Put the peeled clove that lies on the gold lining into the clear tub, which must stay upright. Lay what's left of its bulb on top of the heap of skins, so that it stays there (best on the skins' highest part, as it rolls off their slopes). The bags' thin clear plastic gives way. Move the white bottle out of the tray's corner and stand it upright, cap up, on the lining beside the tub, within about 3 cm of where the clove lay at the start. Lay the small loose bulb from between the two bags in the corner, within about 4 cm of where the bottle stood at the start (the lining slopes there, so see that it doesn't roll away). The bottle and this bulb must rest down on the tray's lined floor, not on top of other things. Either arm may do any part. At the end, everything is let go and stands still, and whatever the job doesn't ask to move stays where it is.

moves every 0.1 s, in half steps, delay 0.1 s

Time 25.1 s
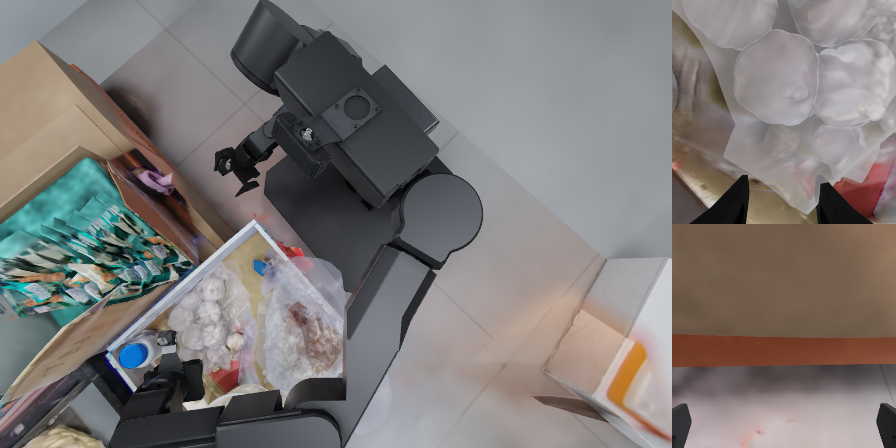C581 R414751318431556454437484576099e498705395 L421688200493599514599505512037e491624191

L501504506
L499502504
L498502506
L498502509
L499502507
L498502506
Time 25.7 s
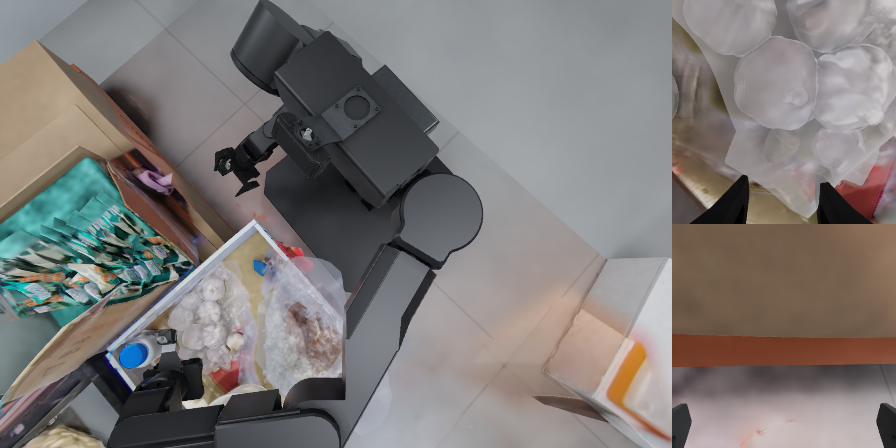C581 R414751318431556454437484576099e498705395 L421689200493599514599505511037e491624191

L497502503
L499500504
Le497494503
hold
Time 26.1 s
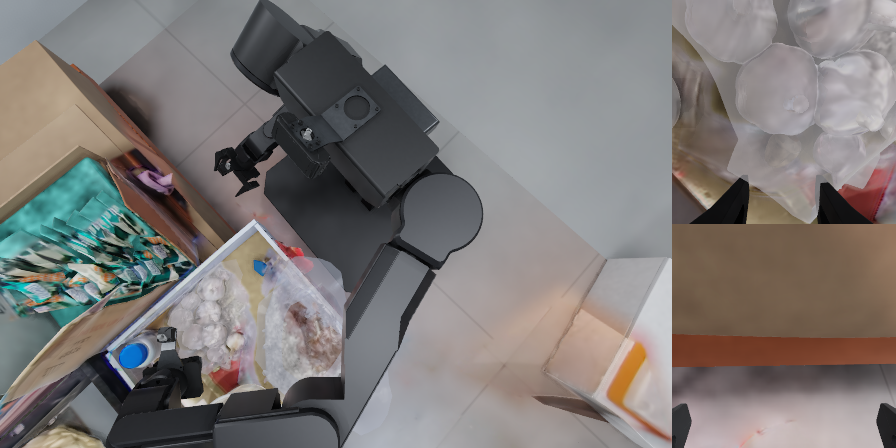C581 R414751318431556454437484576099e498705395 L421689201494599515599505511037e491624192

L502500494
L498498496
L498498496
hold
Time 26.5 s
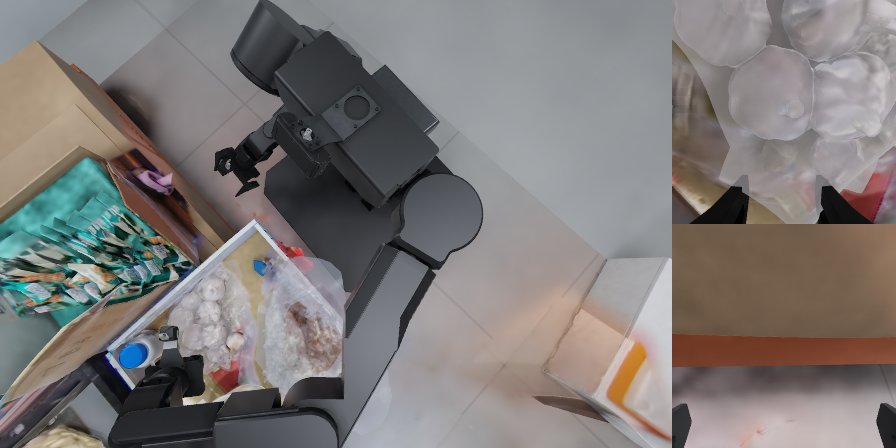C581 R414751318431556454437484576099e498705395 L422690201495599514599504510037e490624192

hold
hold
hold
hold
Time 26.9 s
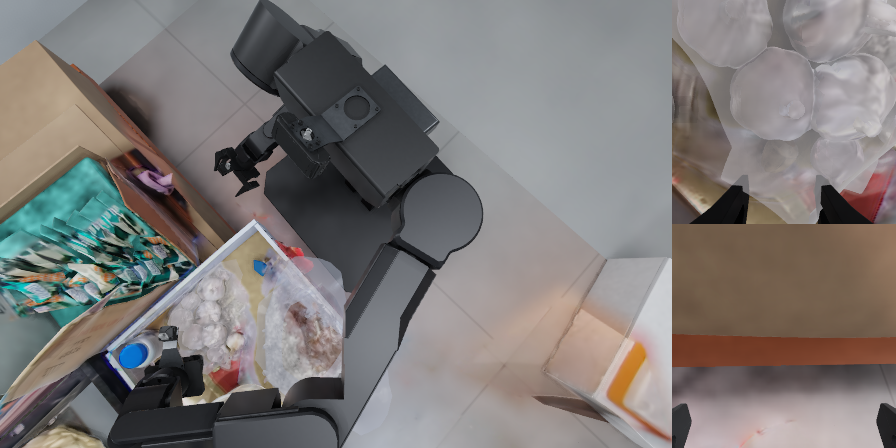C581 R414751318431556454437484576099e498705395 L421689201494599514599504510037e491624192

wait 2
L497518497
L495532496
L494538508
L497542510e484508510
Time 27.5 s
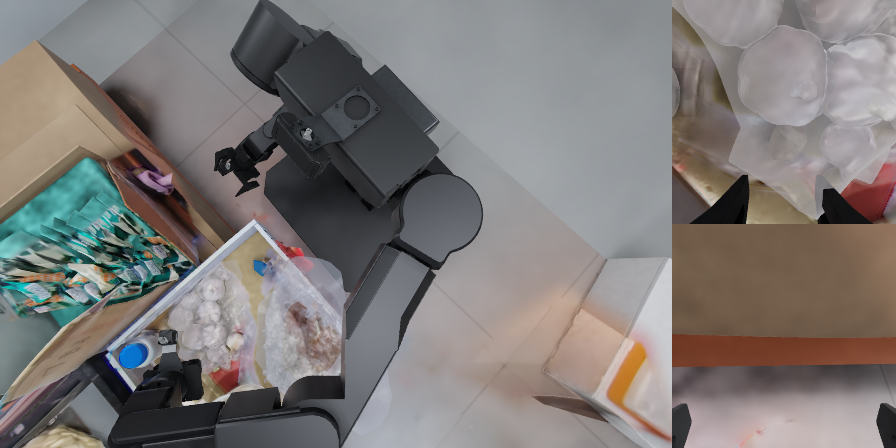C581 R414751318431556454437484576099e498705395 L421692198493599512599506511037e490625192

L495524512e485484511
L504518498494504495500
L499512504
L500520513
